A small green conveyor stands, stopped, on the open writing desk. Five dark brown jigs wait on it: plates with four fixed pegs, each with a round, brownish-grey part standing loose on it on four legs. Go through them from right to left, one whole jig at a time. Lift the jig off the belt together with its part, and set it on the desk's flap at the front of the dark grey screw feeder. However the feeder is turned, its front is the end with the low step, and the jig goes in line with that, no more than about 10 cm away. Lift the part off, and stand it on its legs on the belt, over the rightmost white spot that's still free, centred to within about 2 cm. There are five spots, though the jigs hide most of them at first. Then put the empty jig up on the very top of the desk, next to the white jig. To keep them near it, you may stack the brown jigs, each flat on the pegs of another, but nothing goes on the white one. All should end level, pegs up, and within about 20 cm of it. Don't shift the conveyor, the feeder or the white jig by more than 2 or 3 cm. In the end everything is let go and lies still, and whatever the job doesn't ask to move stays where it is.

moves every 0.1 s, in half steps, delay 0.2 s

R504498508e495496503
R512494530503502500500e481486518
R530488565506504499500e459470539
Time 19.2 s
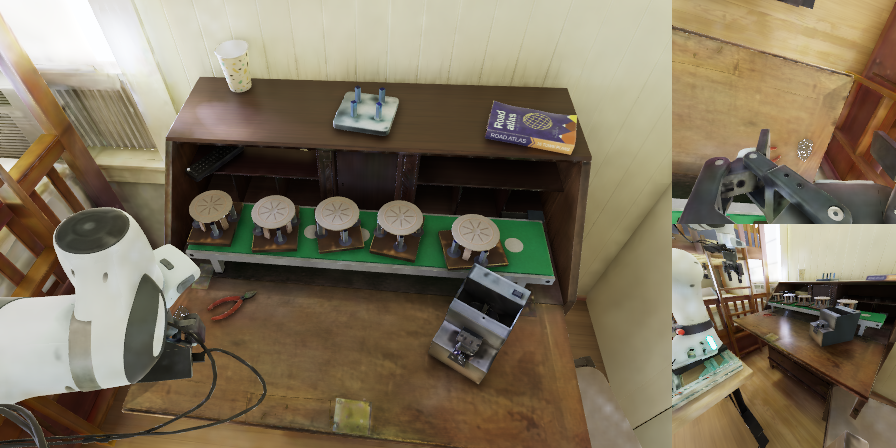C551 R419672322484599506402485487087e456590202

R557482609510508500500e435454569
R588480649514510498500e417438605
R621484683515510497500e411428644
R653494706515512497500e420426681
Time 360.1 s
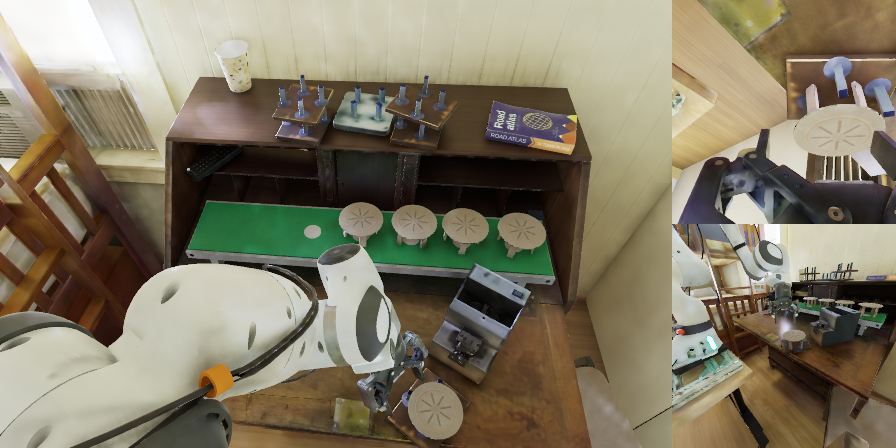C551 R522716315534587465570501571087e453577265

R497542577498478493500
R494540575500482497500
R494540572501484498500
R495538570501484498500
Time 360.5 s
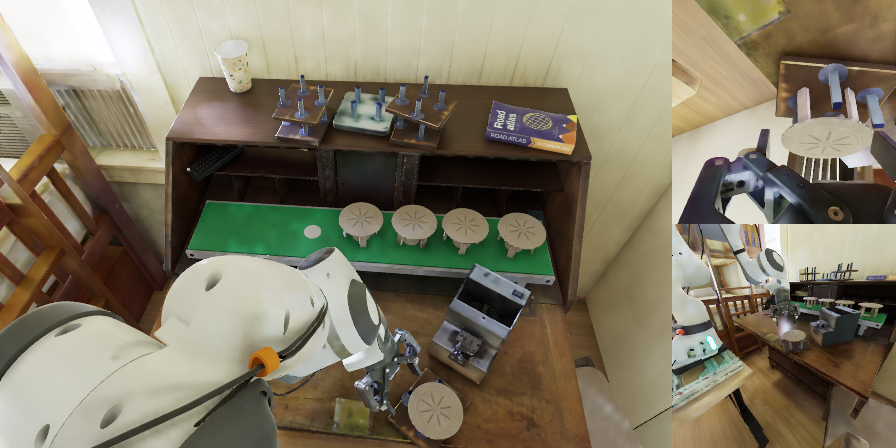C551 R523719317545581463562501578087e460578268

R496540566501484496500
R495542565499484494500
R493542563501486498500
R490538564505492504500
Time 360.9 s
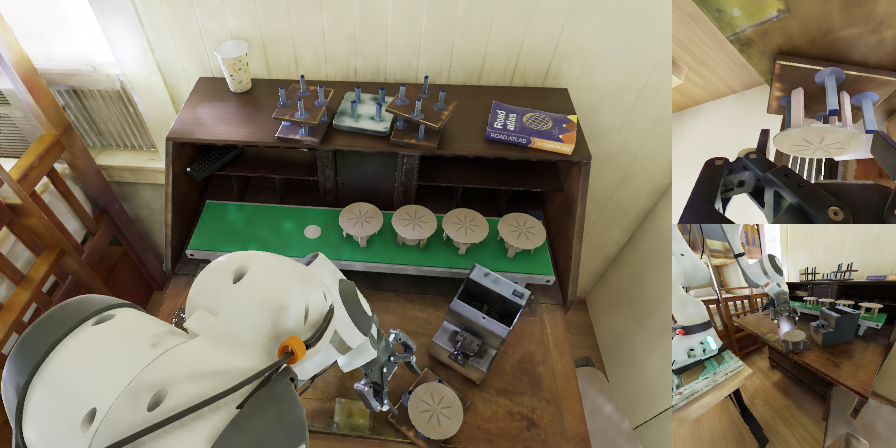C551 R524721318553576463556501583087e464579271

R490534561507496508500
R491530559508498509500
R490528558508498509500
R490528558510498510500
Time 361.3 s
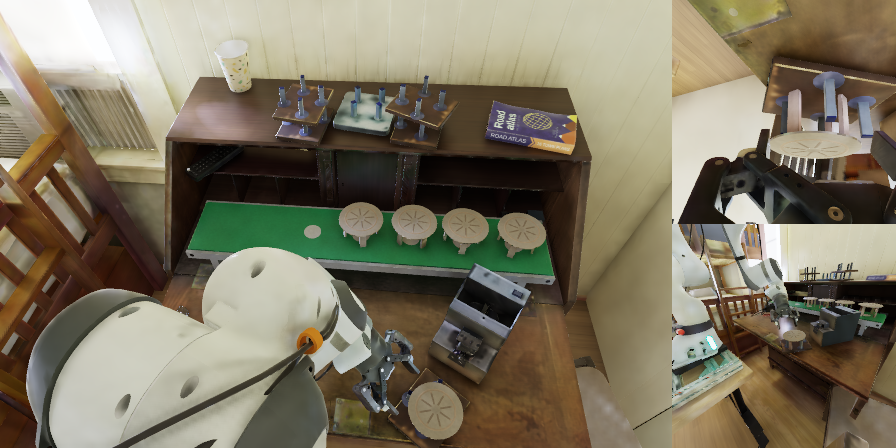C551 R525723319557573462553502585087e467581273

R489528550508498509500
R490528535505498509500
R492524519504500508500
R494518508503500505500
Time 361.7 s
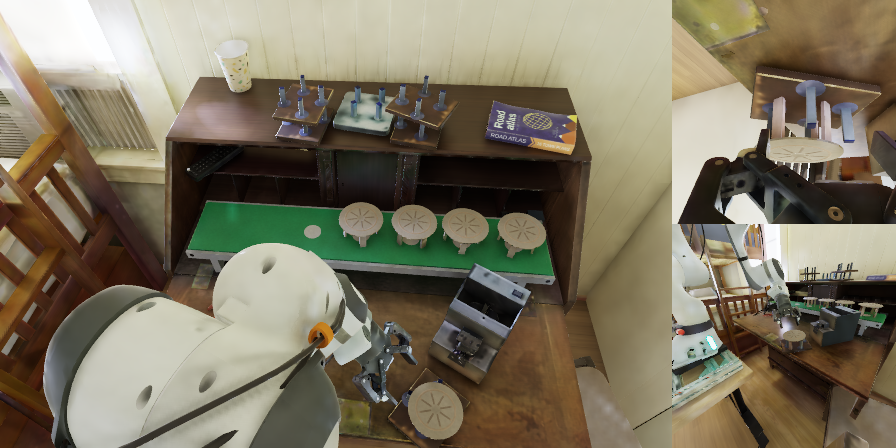C551 R524724324557574465553500585087e469582274

R496508502
hold
R500494497
R500492497
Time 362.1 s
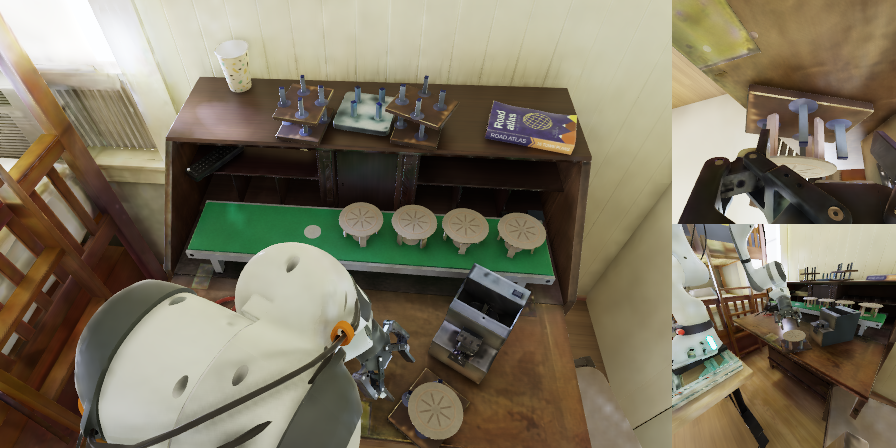C551 R523727326554577466553501585087e473584276

R501492496
R499492494
R499492494
R499492494
R499492494
R499496494
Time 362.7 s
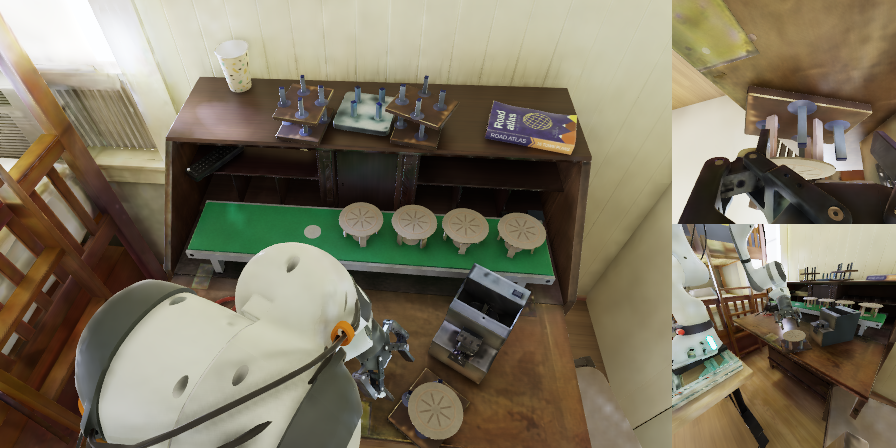C551 R523727327554577466553500585087e473583276

R498498493
R498500496
hold
hold
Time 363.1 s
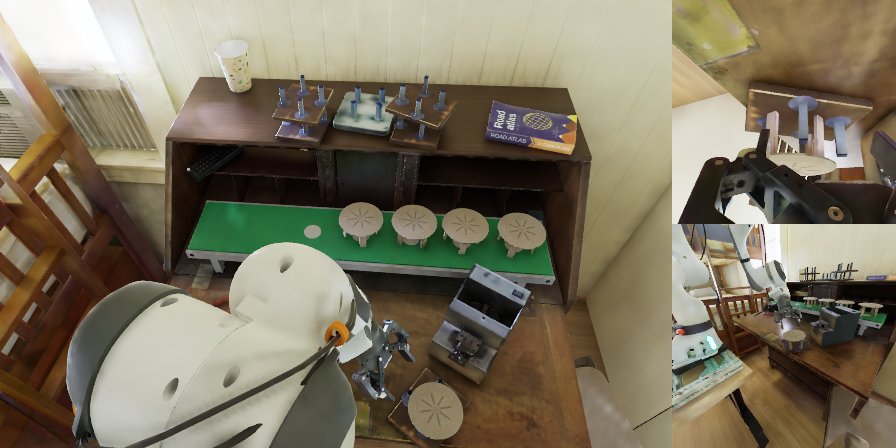C551 R523726326555576466552500585087e472583275

hold
hold
R505506484499512502489
R510510467499524502489
R520524459499522502493
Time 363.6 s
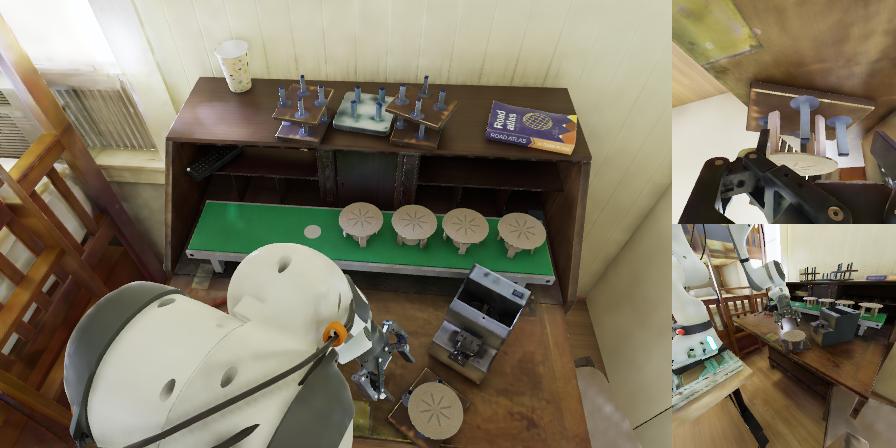C551 R523726326555576466553500585086e472583275

R527536460496516502500
R525542466496510502500
R516540480498506503500
R515538484
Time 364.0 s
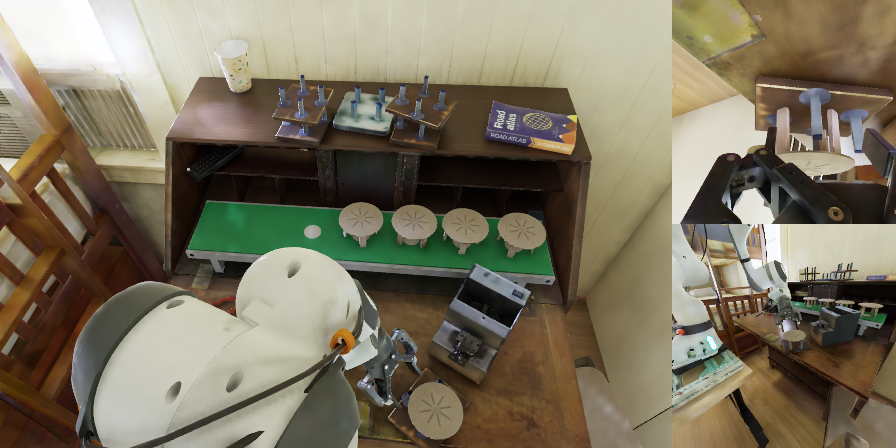C551 R526728321553576463559499581076e473583274

R516532490
R519530492
R519528492
R519528492
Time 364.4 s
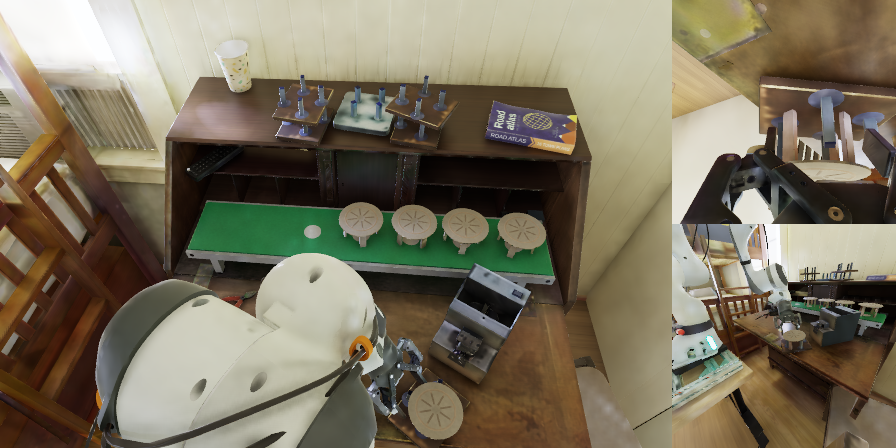C551 R528731318552576461560499580077e476584275

R518528494
R518528494
R515526497e522516515
R510524500e519514515
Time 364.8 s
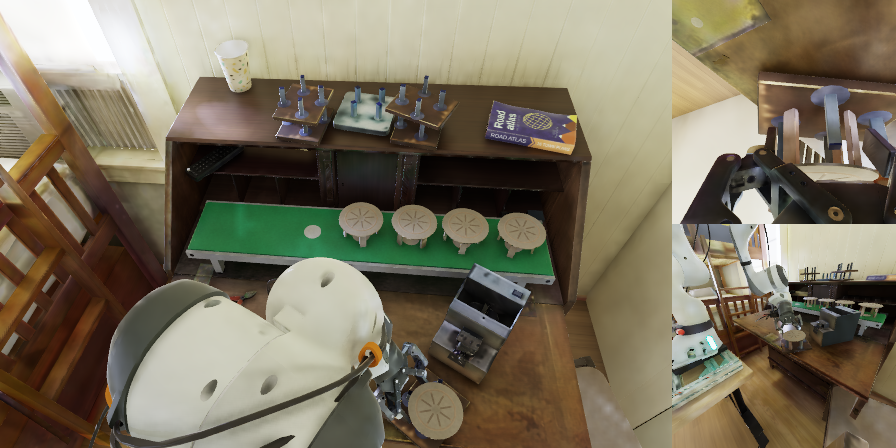C551 R531732316552576461560499580077e477585275

R508520503
R503518505
R502516507
R502516507
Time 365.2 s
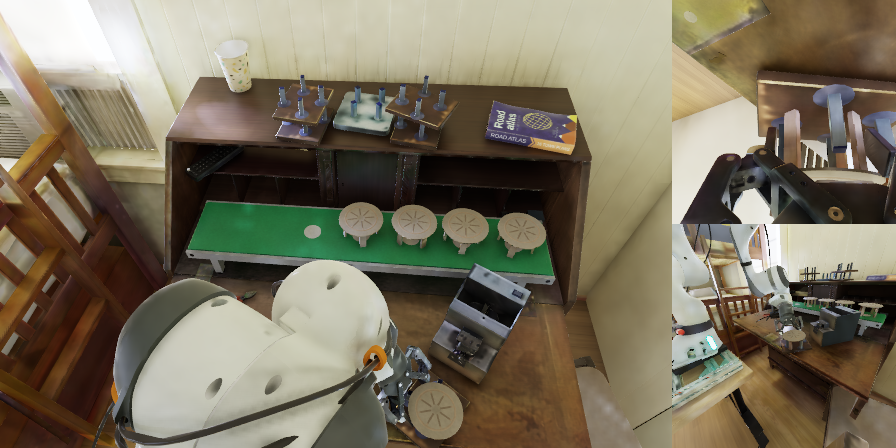C551 R532733315551577461561499579077e478585275

R504514508
R505512507
R503508505
R503504502
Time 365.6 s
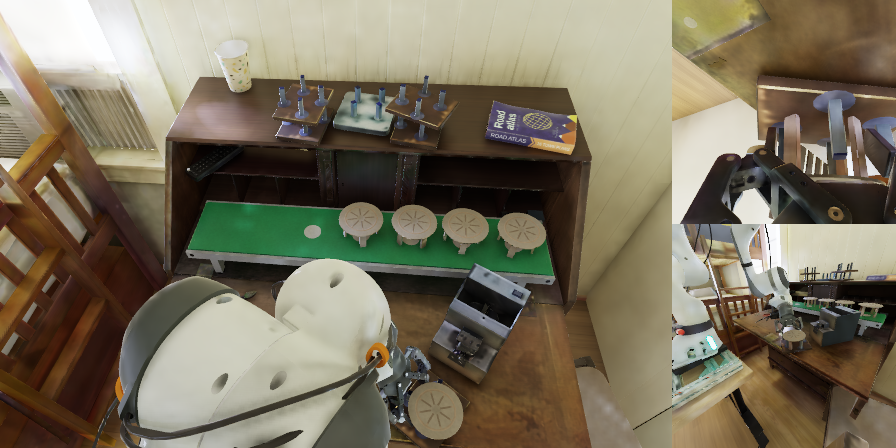C551 R532734315551577461561500580077e479586276

hold
R501496498
R502494497
R501494496
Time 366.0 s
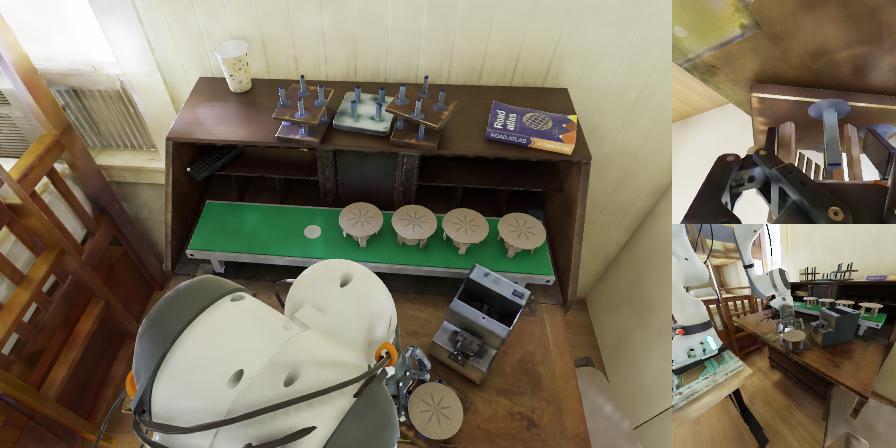C551 R532736316550577461561500579077e480587277

R501494496
R501494496
R500494497
R500494497
R498496499
R500496500
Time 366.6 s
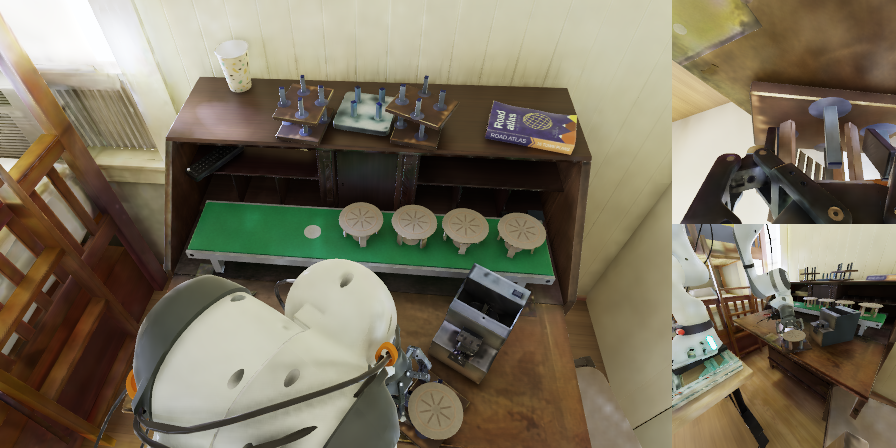C551 R532736316550577461561501579077e480587277

R500496500498500499471
R500496500498500499471
R500496500500500500475
R499496502500500500485
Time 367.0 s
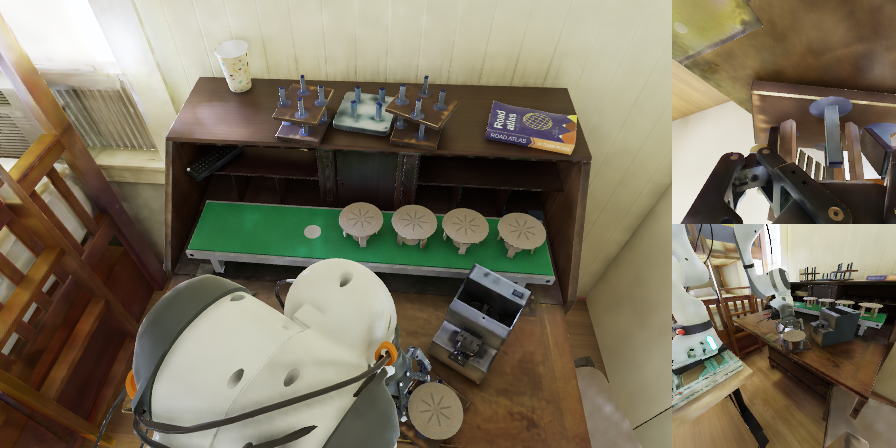C551 R532736316551577460561501579068e480587277

R500496500500500500485
R500496500500500500485
R500470500
R500446500
R500418497
R498400493
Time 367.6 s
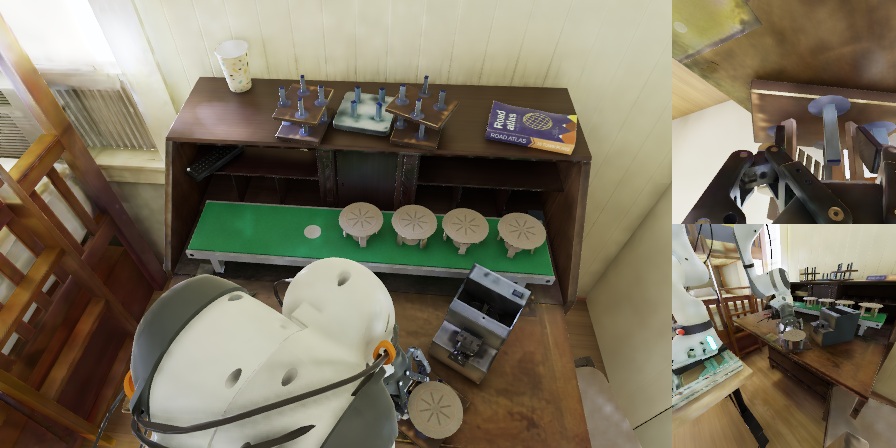C551 R532734317551577461561500579063e479586276

R498422486
R496448479
R493478477
R493496477
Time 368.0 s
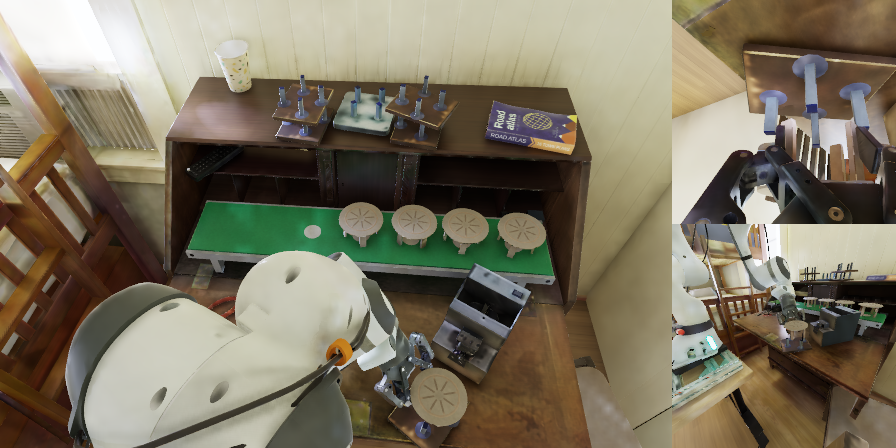C551 R533723319552576461561499579063e471582273

R494504482
R496504486
R497502490
R498500496
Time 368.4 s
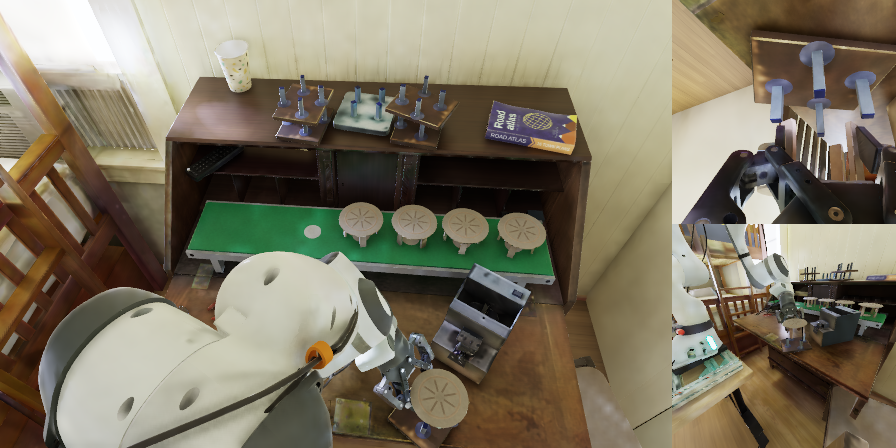C551 R533721317552576460561500579063e468581271

hold
R498500503
R498500503
hold
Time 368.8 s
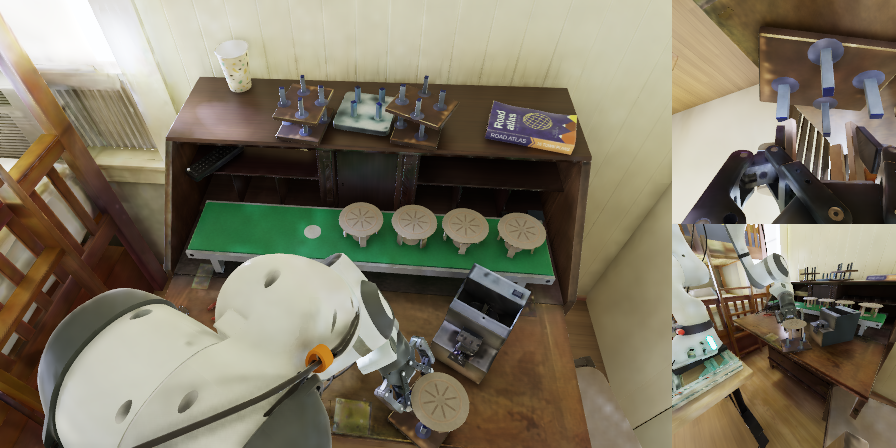C551 R532721316551576459561501579063e468580271

hold
hold
hold
hold
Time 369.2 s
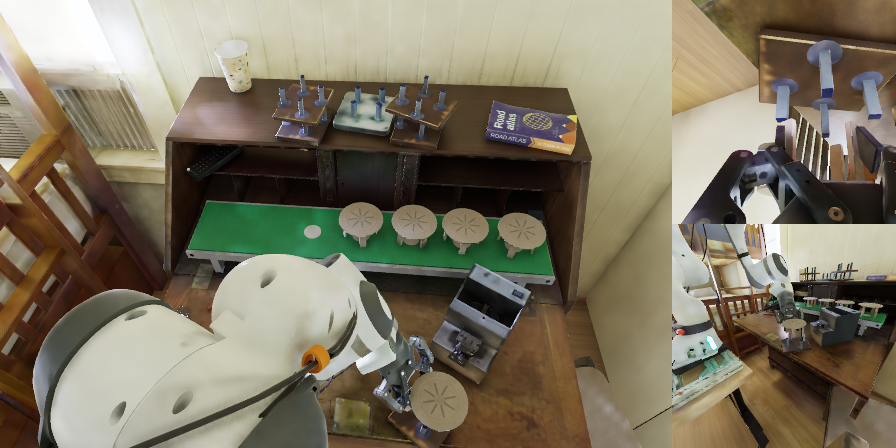C551 R532721316551576460561501580063e467580271

R486482514500492500490
R472462529500482500490
R457452545501470498490
R445448553500462497490
R437452557499458494490
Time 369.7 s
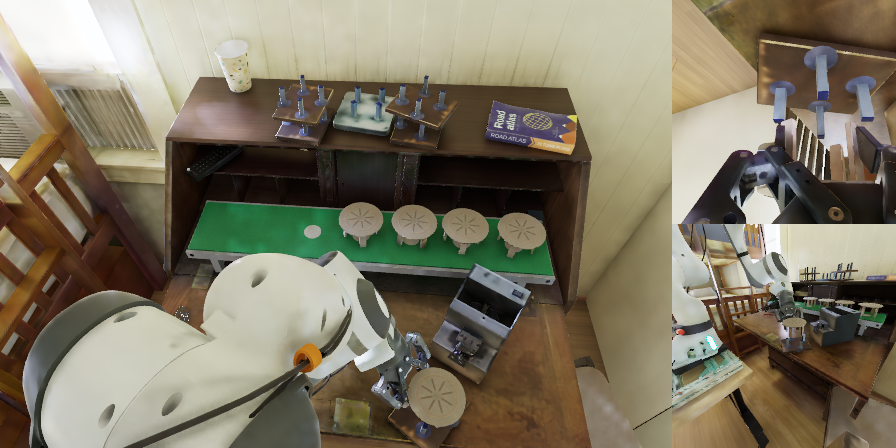C551 R530720319551577463557501582063e465579270

R434458560498456496490
R435464563500456497490
R436468564500456497490
R438470566500456497490
